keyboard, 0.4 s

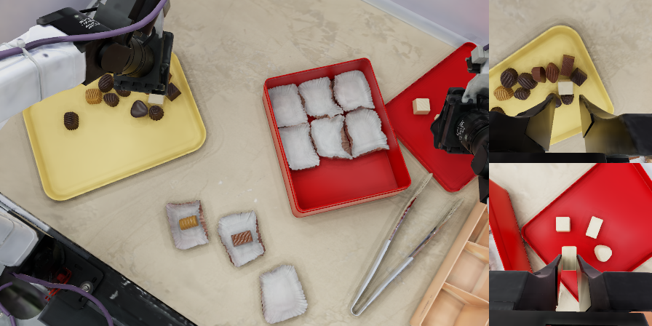R 342 690 259, 2 72 69, 100 0 -3, 20. L -166 689 334, 9 92 39, 99 -3 -14, 38. Camera 751, 0 96 27, 100 0 0

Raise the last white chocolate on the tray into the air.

R> f8 x12 L> a2 f11 s3 k2 j1 x1
